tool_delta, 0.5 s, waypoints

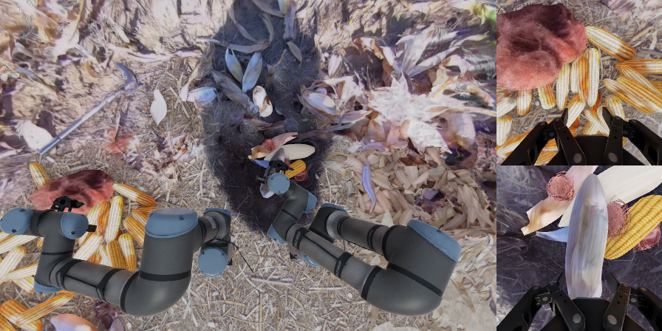R 158 1108 109, 4 99 10, 96 -1 -29, 87. L -627 983 -96, -1 99 -17, 100 0 -9, 73. Camera 1144, 4 98 17, 100 -4 0

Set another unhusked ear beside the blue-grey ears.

R500501493500499500443 L500500500500500500501
